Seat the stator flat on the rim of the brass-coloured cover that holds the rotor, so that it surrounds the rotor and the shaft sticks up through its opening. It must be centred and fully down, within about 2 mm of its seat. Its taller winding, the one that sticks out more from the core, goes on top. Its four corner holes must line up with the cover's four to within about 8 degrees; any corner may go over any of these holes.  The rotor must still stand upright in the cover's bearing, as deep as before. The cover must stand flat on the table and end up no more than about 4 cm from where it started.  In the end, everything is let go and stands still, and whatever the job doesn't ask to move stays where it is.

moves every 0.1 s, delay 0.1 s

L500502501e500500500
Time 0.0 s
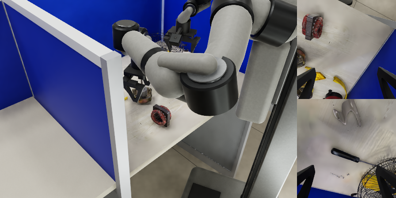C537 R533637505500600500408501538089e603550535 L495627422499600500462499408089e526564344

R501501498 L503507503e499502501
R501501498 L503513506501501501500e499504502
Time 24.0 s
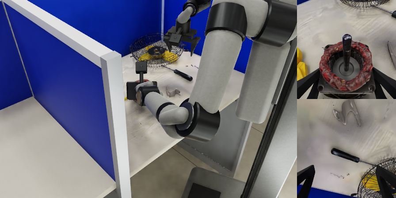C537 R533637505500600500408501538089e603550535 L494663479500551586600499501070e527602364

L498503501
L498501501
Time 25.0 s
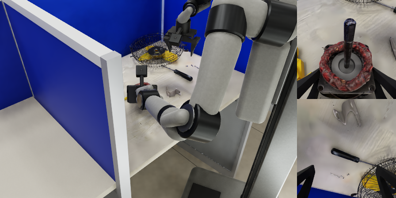C537 R533637505500600500408501538089e603550535 L494667479500551586600499501070e528603365

L499504501
L498502501
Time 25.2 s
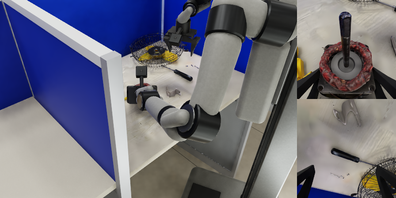C537 R533637505500600500408501538089e603550535 L494668479500551586600500501070e528604365

L498501500
hold
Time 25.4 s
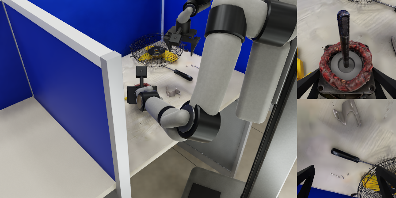C537 R533637505500600500408501538089e603550535 L494668479500550586600500501070e528604365

hold
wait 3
L499501500500500500521
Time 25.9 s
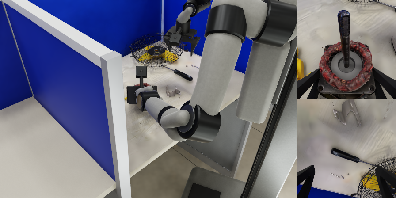C537 R533637505500600500408501538089e603550535 L494668479500550586600500501070e528604365

L499501500500500500521
L499501499499500500519
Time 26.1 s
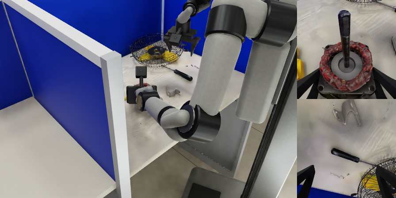C537 R533637505500600500408501538089e603550535 L493667480499549587600500501087e528604366

L502505496
L502504497
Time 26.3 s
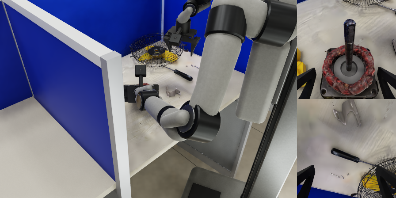C537 R533637505500600500408501538089e603550535 L493666480499549587600500501089e528604366

L501503498
L500503498
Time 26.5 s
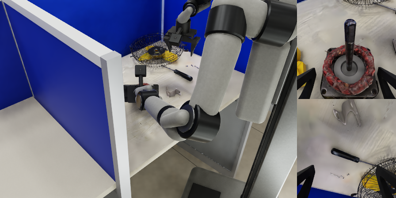C537 R533637505500600500408501538089e603550535 L493667480499549587600500501089e528604366

L501494492
L501485486
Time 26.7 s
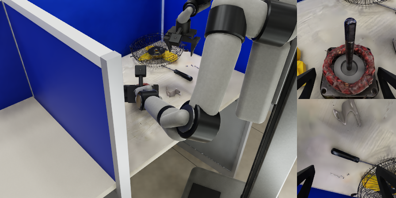C537 R533637505500600500408501538089e603550535 L493667480499550587600500501089e528604365

L499473480
L498468477
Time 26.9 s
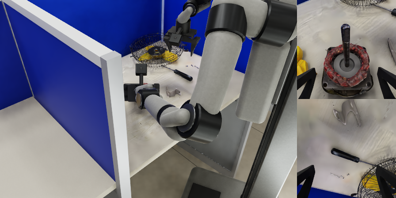C537 R533637505500600500408501538089e603550535 L494661476501550587600500499089e527599361

L497464477
L496464478
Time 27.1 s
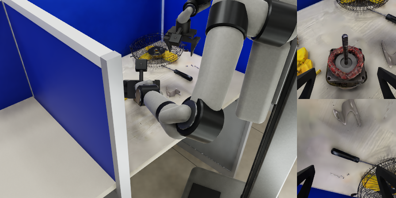C537 R533637505500600500408501538089e603550535 L494653472501550587600500499089e527593356

L496479487
L496495494
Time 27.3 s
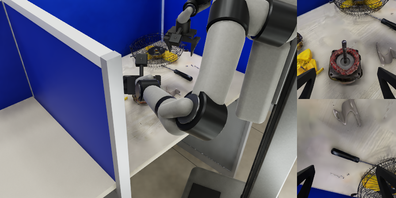C537 R533637505500600500408501538089e603550535 L494648469501550587600500499089e526588353

L497502498
L498502499
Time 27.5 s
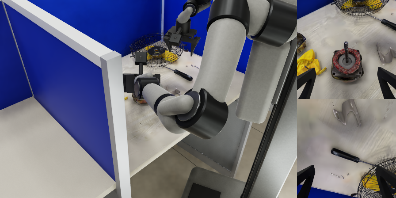C537 R533637505500600500408501538089e603550535 L494647469501550587600501499089e526587353

L499502500
L499502499
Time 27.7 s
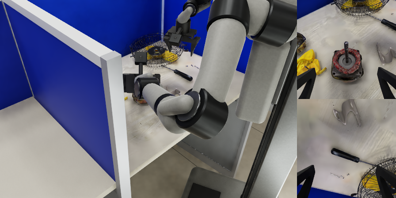C537 R533637505500600500408501538089e603550535 L494647469501550586600501499089e526587353

L499502499
hold
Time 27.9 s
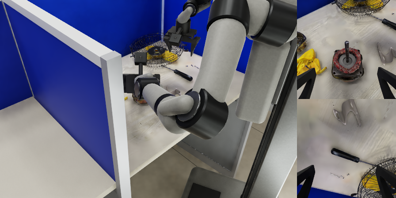C537 R533637505500600500408501538089e603550535 L494647469500550586600501499089e526587353

hold
hold
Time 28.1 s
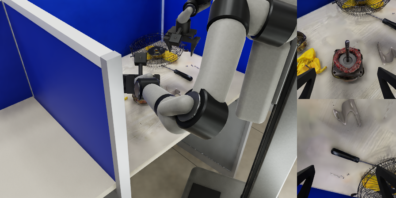C537 R533637505500600500408501538089e603550535 L493648468500550586600500500089e526587353

hold
hold
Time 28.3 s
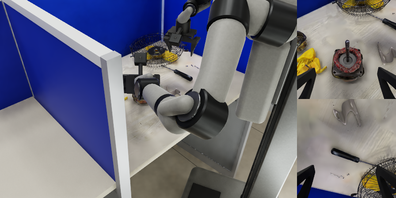C537 R533637505500600500408501538089e603550535 L493648468500550586600500500089e526587353

hold
hold
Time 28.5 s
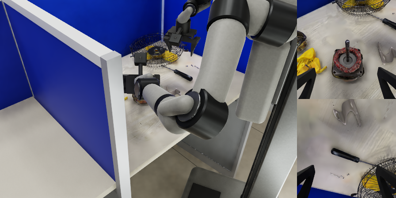C537 R533637505500600500408501538089e603550535 L493648468500550586600500500089e526587353

hold
hold
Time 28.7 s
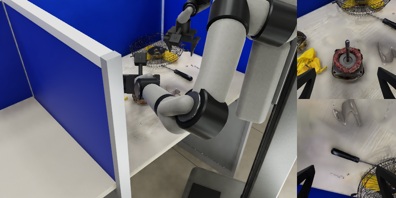C537 R533637505500600500408501538089e603550535 L493648468500550586600500500089e526587353

hold
hold
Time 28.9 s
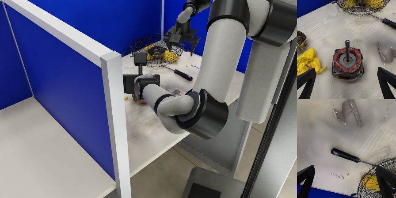C537 R533637505500600500408501538089e603550535 L493648468500550586600500500089e526587353

hold
hold
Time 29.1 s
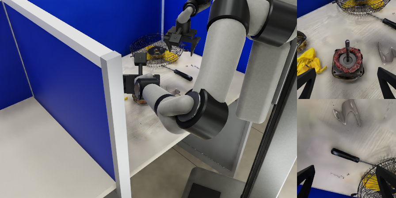C537 R533637505500600500408501538089e603550535 L493648468500550586600500500089e526587353

done
